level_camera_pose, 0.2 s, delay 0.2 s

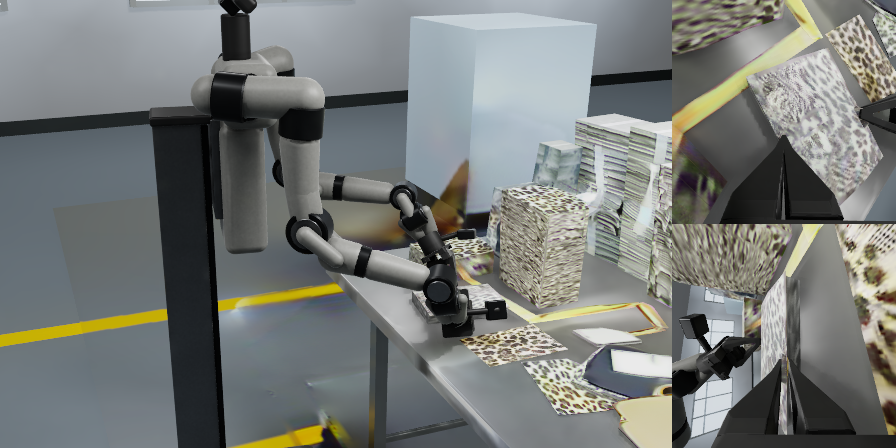R 287 803 1615, 31 39 87, 9 90 -43, 8. L 287 796 1756, 48 80 -37, -28 -26 -92, 0. Base. Camera 834, 0 34 94, 100 0 0
R572701654531539587509590457008 L572699689548580463472474408000 B500500500

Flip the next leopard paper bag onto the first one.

R573691652531544584512586451000
